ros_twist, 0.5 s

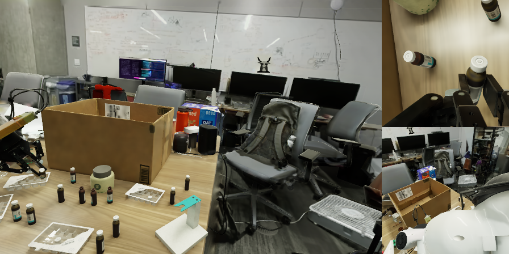R 494 291 86, 31 -49 -81, -91 10 -41, 17. Camera 27 -302 449, 95 17 -27, 20 -97 9

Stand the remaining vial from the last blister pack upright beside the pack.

twist: {linear: {x: -0.025, y: -0.042, z: -0.023}, angular: {x: -0.61, y: 0.32, z: 0.27}}
gripper: {position: 0.000}
